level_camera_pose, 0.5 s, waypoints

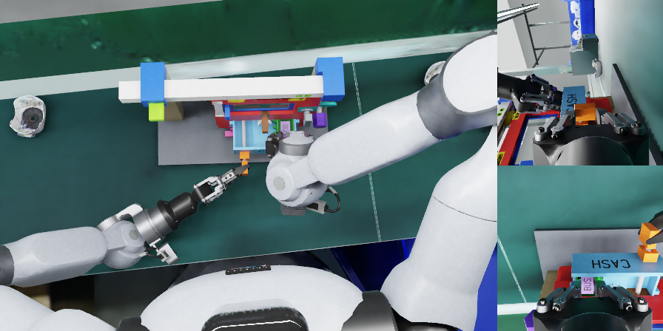R 76 1154 261, -2 90 43, -100 0 -4, 19. L -10 1179 192, 85 -1 53, 0 100 3, 30. Camera 1273, 0 99 17, 100 0 0
R519789315498590543400500496019 L498795298585499553500600503030

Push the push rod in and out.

R519789317498590543400500497000 L498795298585499553500600503000
